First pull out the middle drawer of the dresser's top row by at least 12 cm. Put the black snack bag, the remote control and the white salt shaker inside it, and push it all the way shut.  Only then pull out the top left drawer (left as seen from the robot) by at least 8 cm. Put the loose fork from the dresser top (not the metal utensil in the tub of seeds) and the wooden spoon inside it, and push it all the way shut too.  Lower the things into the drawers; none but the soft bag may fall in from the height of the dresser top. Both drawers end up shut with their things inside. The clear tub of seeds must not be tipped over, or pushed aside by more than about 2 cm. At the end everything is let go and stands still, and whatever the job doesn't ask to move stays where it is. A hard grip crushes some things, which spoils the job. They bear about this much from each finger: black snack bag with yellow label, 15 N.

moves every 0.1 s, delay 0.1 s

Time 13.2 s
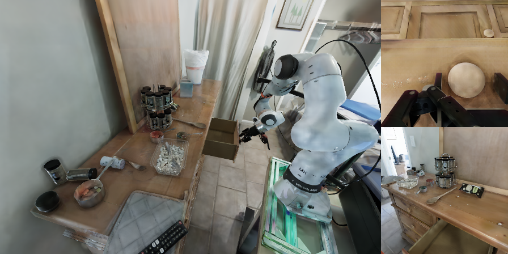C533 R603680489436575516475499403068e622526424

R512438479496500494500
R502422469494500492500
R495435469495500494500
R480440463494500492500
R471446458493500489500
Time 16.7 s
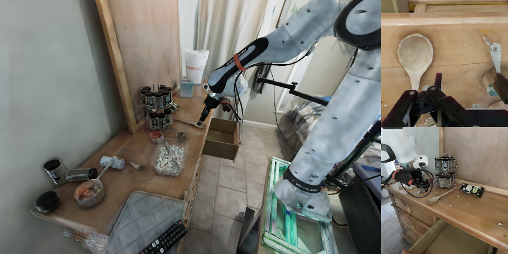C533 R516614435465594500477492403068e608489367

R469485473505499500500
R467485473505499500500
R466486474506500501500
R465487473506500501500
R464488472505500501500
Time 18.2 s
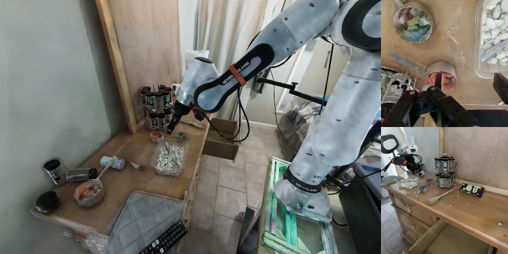C533 R479605400465593510479502402068e599490363

R458500467503498504500
R457501467503498504500
R457501467504498504500
R457502467504498505500
R458503467504498505500
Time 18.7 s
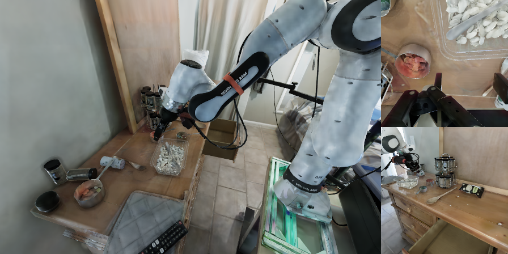C533 R466605388463592513480505402068e592493364

R458504467504498505500
R458505467504498505500
R458505466504498505500
R458506466505498505500
R460506468505498504500
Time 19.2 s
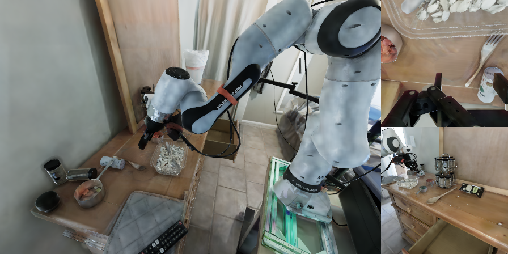C533 R454607375459590517480509402068e584497363

R464506471505498504500
R469505476505498503500
R478502485504498502500
R482501488504499502500
R484500490504499502500
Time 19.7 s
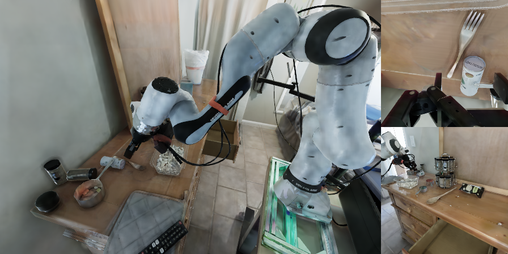C533 R445609367456587520481512403068e576501360

R485500490504499502500
R487500489503499501500
R488500489503499501500
R488500490503499501500
R488500490503499501500
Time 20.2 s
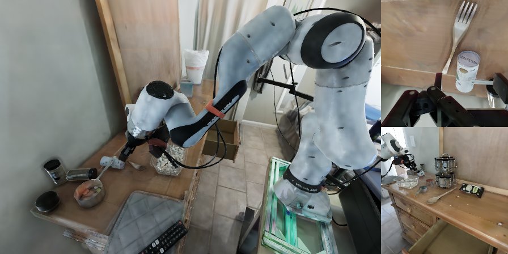C533 R441610364454586522480514403068e574503359

R489500490503499501500
R491500492503498501500
R493499495503498501500
R495499497
R496498497
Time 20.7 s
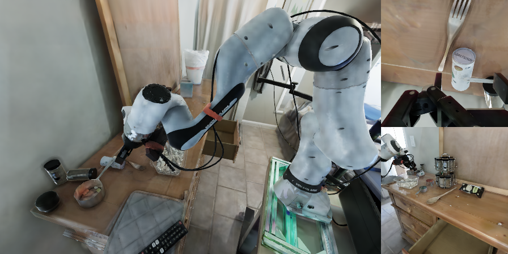C533 R439611362454586523480515403068e572504358

R496498496
R496498496
R497499496
R498499498
hold
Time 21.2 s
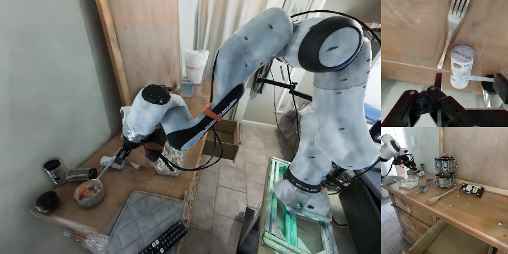C533 R438610361453585524481517403068e572504357

hold
hold
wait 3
R494513502500501500500
R487525504499503500500
R482533505
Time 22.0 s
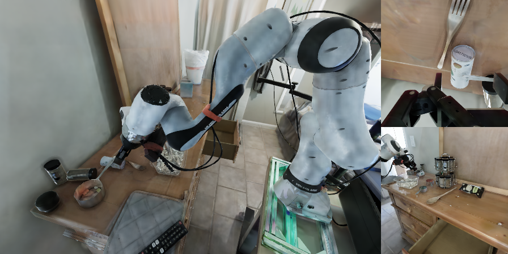C533 R438612362454585525480517403068e570506357

R480535505
R480530504
R483519502
R484513501
R486510501
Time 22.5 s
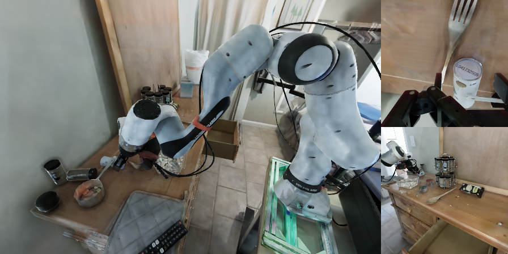C533 R434623365456586526478518404068e563512358

R487509500
R488509500
R489509499
R490508499
R490508499
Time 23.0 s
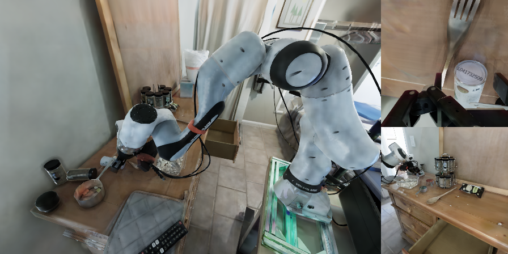C533 R431627366456586526478518404068e560515358

R490507499
R492504499
R493502498
R494500498
R495499498
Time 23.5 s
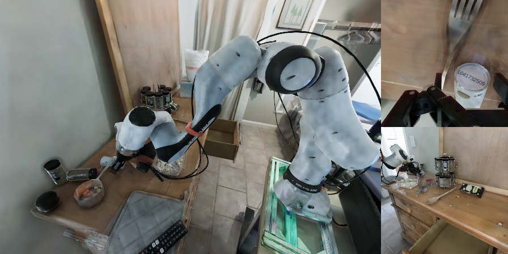C533 R430629366456586526478518404068e559517358

R496499497
R496499497
R497500498
hold
hold
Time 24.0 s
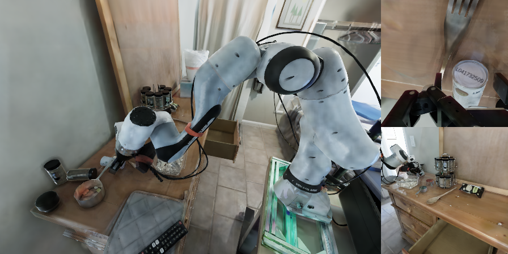C533 R429628366454585525479516404068e558518358

hold
hold
hold
R501499500501501500460
R501499500501501500460
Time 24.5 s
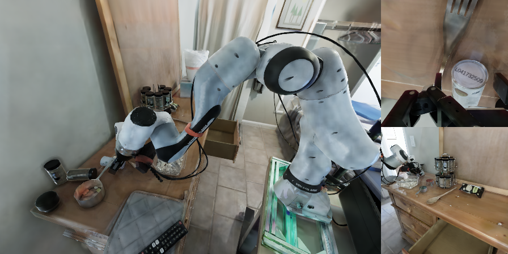C533 R428628366454585525479516404065e558518358

R501499500500501500461
R501499500500500499470
R501499501500500499479
R501500501500500499484
R501500501500500499484
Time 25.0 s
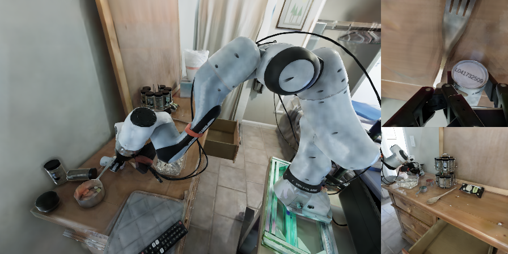C533 R428628366453585525478516404041e558518358

R501500501500500499485
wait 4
R505498504498504500490
R509496508497507501490
R513492510495509502490
R517488510495510503490
R521481509495510503490
R524476506495509503490
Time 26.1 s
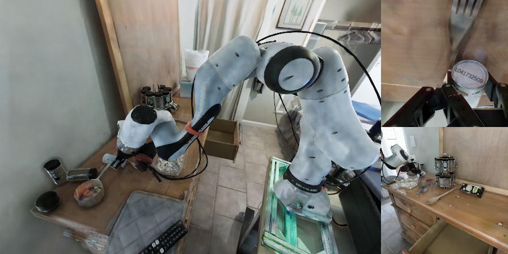C533 R430627369455585526470513405041e560516359

R531468511495508502490
R537462517495508502490
R541462524495507501490
R544464527496505500490
R545469527497502498490
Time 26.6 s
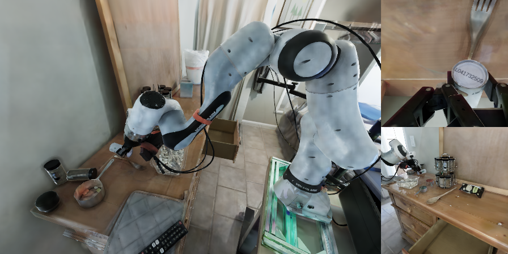C533 R437616377455585526461508408041e568508361

R545473527498501498490
R544476526498500497490
R544478526498500497490
R543479526498500497490
R543479526498500497490
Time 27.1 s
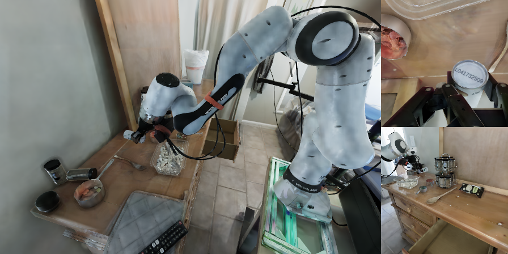C533 R449608390458587525460507409041e579500365

R544481526499499497490
R545482526499499497490
R546484525499499497490
R547486524498499497490
R549490523498498497490
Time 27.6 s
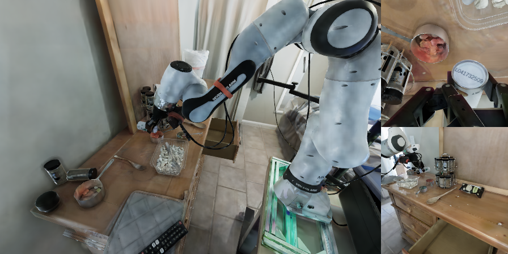C533 R462603403462590523460507409041e588495366

R550493521498498498490
R551497519498497498490
R551500517499497498490
R551502517499497498490
R550503517499497499490
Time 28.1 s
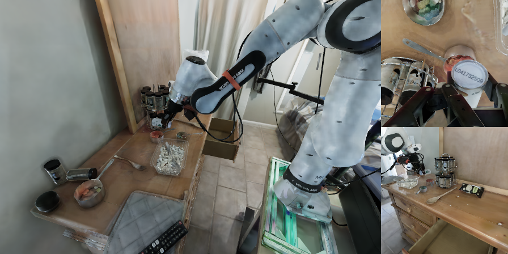C533 R478604412466592519463506407041e597492366

R548502519499497500490
R547501521499497501490
R545499524
R544498527500498501490
R543498529
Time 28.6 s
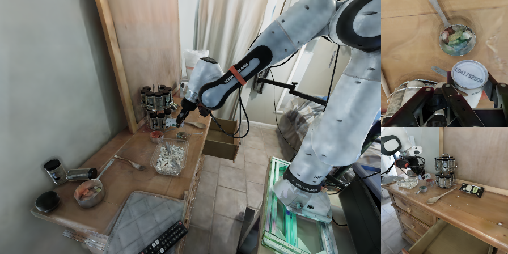C533 R493607421469594515466503406041e603490365

R542498530
R542498531501500501490
R541498531
R541498532501500501490
R541499532
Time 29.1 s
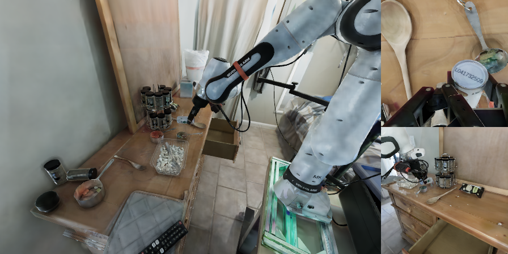C533 R507609433469594514467503406041e607489365

R541500531500499501490
R540501531
R541502530
R541502529
R542504527500500501490
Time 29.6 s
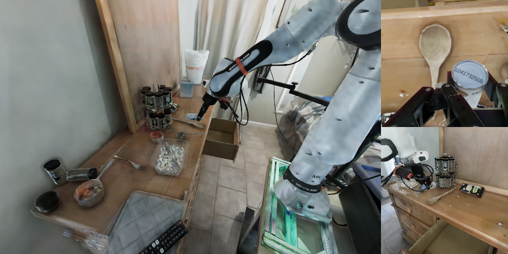C533 R520611446469594513469502405041e609489367

R542505526
R544505524
R545506523500500501490
R546507521
R547508519
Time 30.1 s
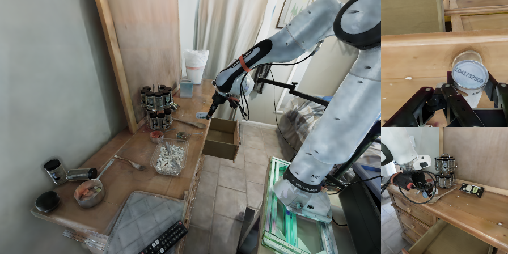C533 R535614456468594512469501405041e611489369

R547509517500500501490
R548510515
R548512514
R548514513
R546518513500500500490
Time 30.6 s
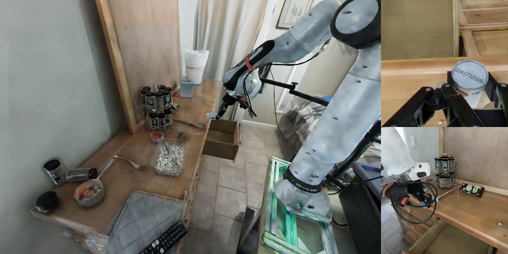C533 R552618462467594511470501405041e613489371

R544522514
R539529516500499499490
R535534518500499498490
R527540520500499496490
R519543524500499496490
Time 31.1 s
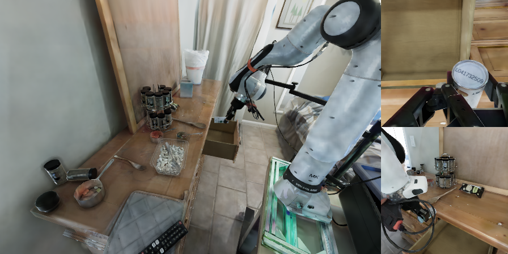C533 R564626465467594509472500404041e611490376

R510546528500500496490
R505548530501500496490
R500550531501500496490
R497550531502500497490
R496550531503500498490
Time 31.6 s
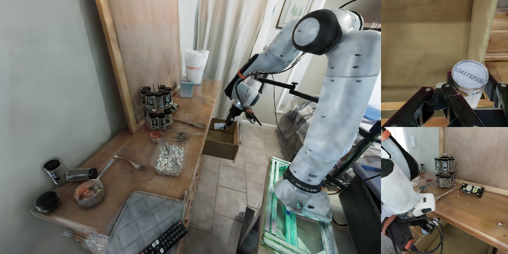C533 R565643471469595505475497403041e601498390

R495550532504501499490
R495549532504501500490
R494549532504502501490
R494548531504502502490
R494548531504502502490
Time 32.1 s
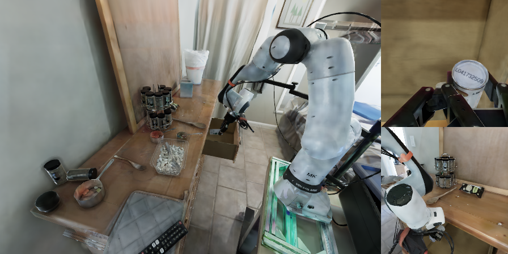C533 R560660477466594505476497403042e595510404

R493549529504502502490
R493549528504502502490
R497536523504502500490
R498534522504502499490
R498530520504502499490
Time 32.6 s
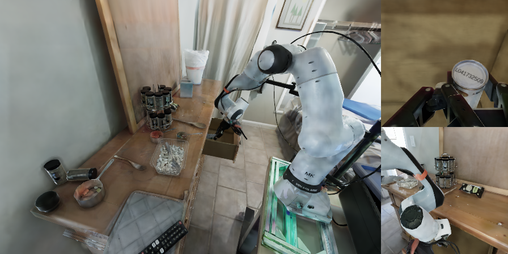C533 R555675482460592506477496403042e593522415

R498529519504503499490
R502522516504503498490
R504521514503503498490
R505518513503502497490
R505517512503502497490
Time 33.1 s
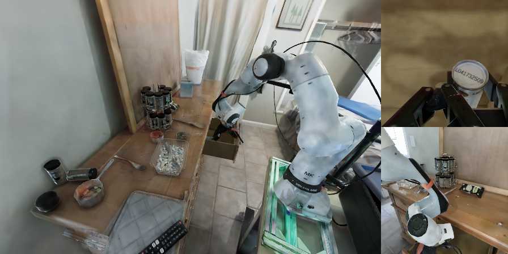C533 R551682485458591506477496403042e592530419

R505516511503502497490
R506515511503503497490
R507514510503503497490
R507513510503503497490
R507513510503502496490
